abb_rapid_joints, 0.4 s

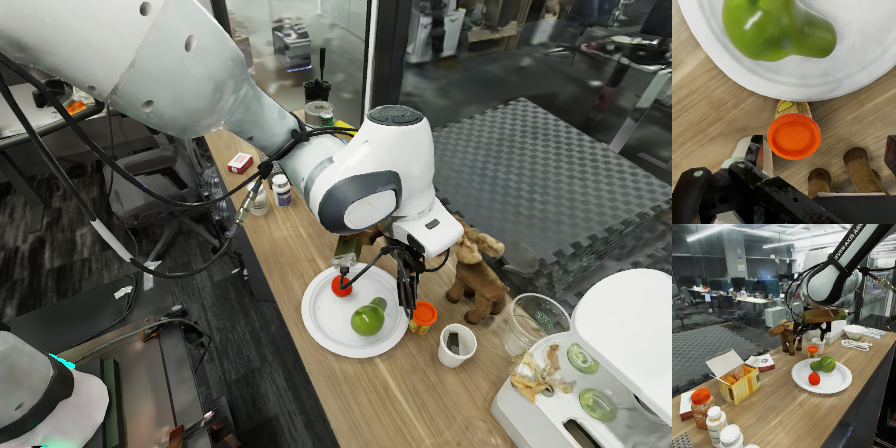R joints 3 21 -12 -118 -7 148 36, 629 -105 103, 14 -14 -98, 63 78 -2, 82. Camera 342 -364 644, 31 62 -72, 89 -45 0
MoveAbsJ [3.3,21.2,-11.6,-117.7,-7.2,148.2,35.8], vmax, fine, tool0;
g_MoveTo 82.4;

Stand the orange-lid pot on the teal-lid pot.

MoveAbsJ [0.3,24.6,-11.0,-115.1,-4.8,150.1,32.5], vmax, fine, tool0;
g_MoveTo 82.6;
